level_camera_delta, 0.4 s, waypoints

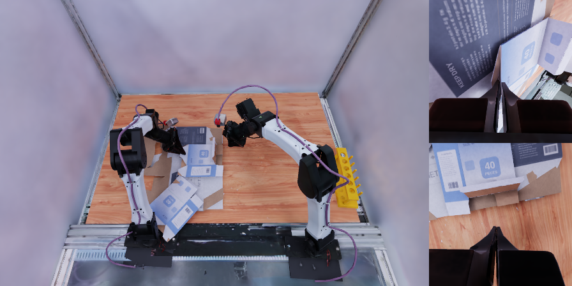R 48 837 520, -64 76 14, 22 1 98, 0. L -164 917 530, 73 68 2, 68 -73 -2, 2. Camera 953, -2 85 53, 100 2 0

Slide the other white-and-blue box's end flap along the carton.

R500499501500501501500 L500500500500499499498
